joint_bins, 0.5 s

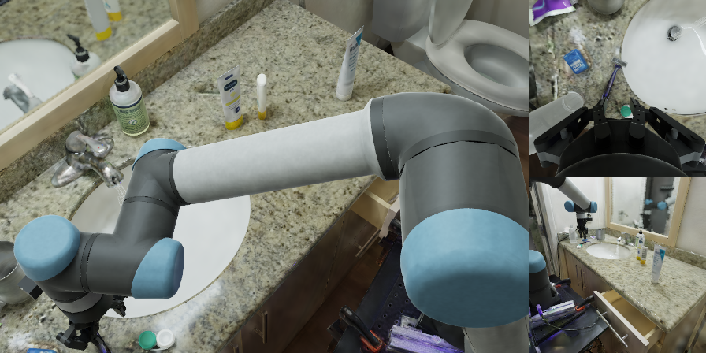R joints -154 -63 89 -115 -90 26, 517 407 77, 0 0 -100, 0 -100 0, 46. Camera 144 503 921, 31 -48 -82, -84 -54 0

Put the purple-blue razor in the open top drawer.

128 136 118 129 129 171 139
